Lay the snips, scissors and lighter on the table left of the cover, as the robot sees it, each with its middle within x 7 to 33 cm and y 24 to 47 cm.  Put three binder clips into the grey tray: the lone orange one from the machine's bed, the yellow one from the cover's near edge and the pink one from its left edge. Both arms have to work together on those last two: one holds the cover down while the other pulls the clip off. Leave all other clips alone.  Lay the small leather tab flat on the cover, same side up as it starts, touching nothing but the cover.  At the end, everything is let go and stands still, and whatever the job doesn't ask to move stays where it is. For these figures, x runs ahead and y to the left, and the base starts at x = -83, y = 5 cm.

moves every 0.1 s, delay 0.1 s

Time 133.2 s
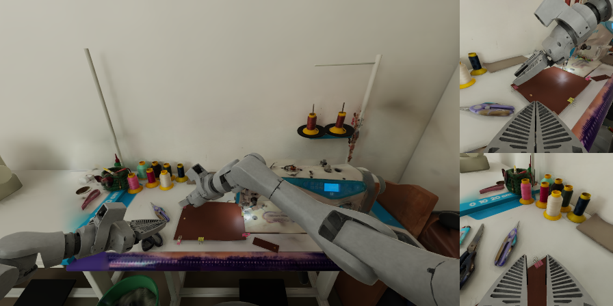C527 R451632404438565543557500582035e551581303 L443625367561549562572498431000e387569228 E500527

L508502507500501501500
L510503508500501501500
L511502508501502501500
L510502509
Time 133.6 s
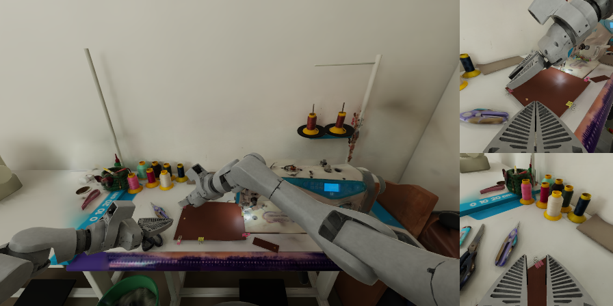C527 R450632404438565543557500582035e551581303 L447626369562549561571498429000e387570232 E500527

L510501509501502500500
L511501509
L512500508500502501500
L507500506
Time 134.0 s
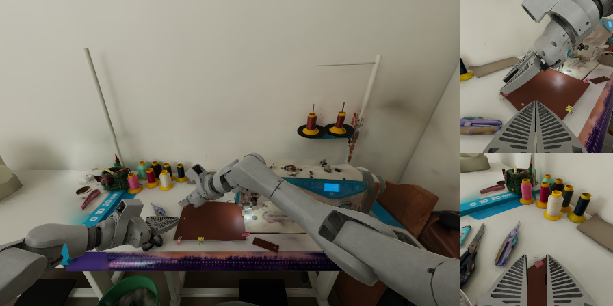C527 R451632404438565543557500582035e551581303 L452627371564549559569498427000e387572236 E500527

L506501507501501501500
Re504498503 L509503507
Re504497503 L511502509501502500500
R501496506 L512501509
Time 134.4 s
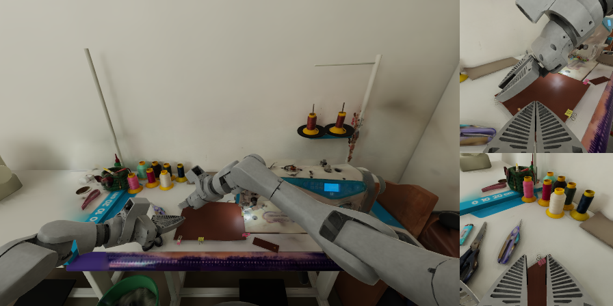C527 R451633403438566542556501583035e551581303 L456628374565549558567498426000e388573240 E500527

R499497503 L511500509500502500500
R499498502 L510503509
R499498502 L508506508
L508506508501501501500
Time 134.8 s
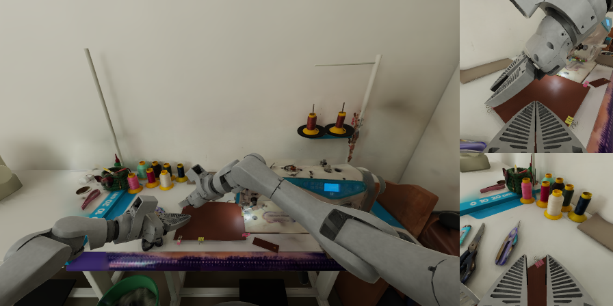C527 R451632404438566543557500582035e552580303 L462630376567549556565498424000e389575244 E500527

L507506508
L504502506
L503503505
L503505505
